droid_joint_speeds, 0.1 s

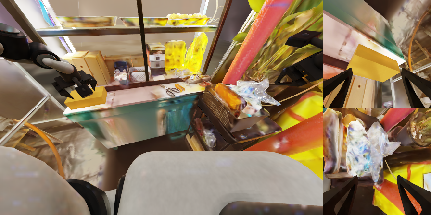R joints -110 98 -82 -119 70 66 -9, 369 -404 256, 56 -23 -80, 23 -88 41, 71. L joints -87 85 -76 -92 -22 -37 -65, 427 444 144, 19 23 -95, -76 65 0, 90. Torso joints 403. Base. Camera 63 60 411, 70 0 -71, 0 -100 0

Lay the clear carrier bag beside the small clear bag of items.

[0.00, 0.00, 0.00, 0.00, 0.00, 0.00, 0.00, 0.20, -0.19, 0.16, 0.00, -0.05, 0.08, -0.08, -0.10, 0.01, 0.000, 0.000, 0.000, 0.00]
